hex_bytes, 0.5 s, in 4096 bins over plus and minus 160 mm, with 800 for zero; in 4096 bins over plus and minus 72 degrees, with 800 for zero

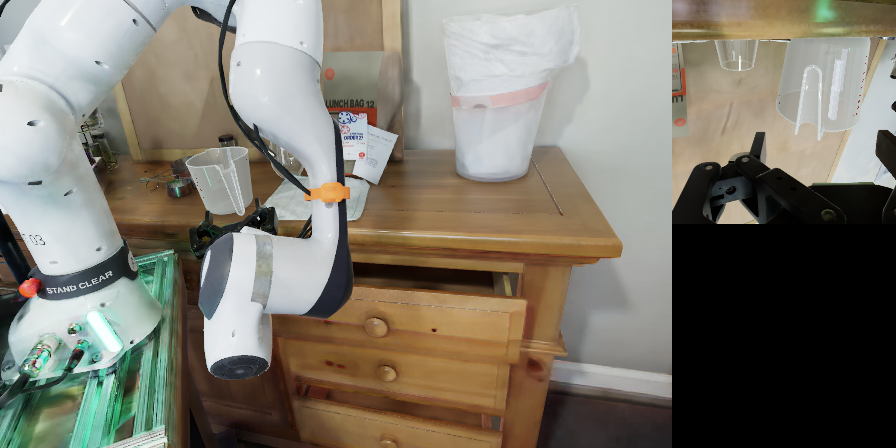R -223 290 671, -21 -21 96, -98 10 -19, 87. Camera 356, -5 46 89, 99 11 0

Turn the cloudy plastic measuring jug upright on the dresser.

7FF8057FC803801802001
